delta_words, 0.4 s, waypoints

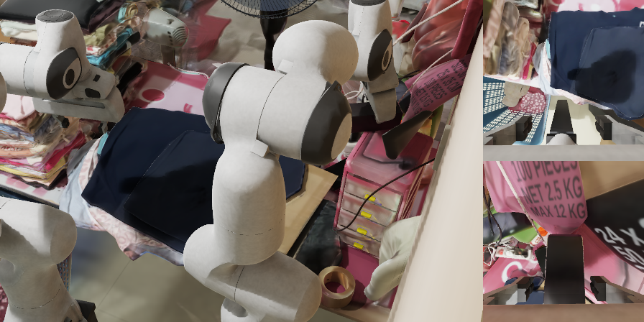R 304 896 1053, 20 98 1, 13 -2 -99, 69. L -357 915 1007, 1 100 -1, 98 -1 -20, 78. Camera 1228, 0 72 70, 100 0 0

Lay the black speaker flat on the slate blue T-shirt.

R left 1 down 17 tipaway 1 open 1
